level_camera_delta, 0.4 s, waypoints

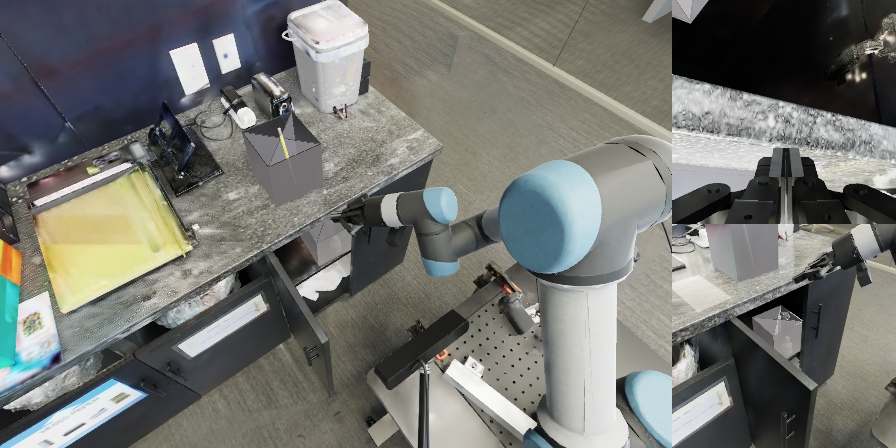R -2 783 547, -77 57 29, -37 -2 -93, 1. Camera 812, -1 83 56, 100 1 0

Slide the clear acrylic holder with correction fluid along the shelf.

R531590422495508483499
